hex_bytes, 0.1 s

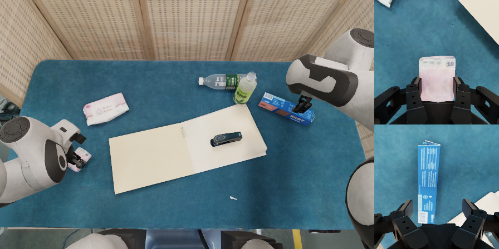R 414 737 377, 0 100 1, -36 1 -93, 78. L -386 825 177, 0 100 0, 83 0 -56, 45. Camera 883, 2 93 36, 100 -2 0

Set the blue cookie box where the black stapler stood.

81B7E180D800800800139800800800800800800F23
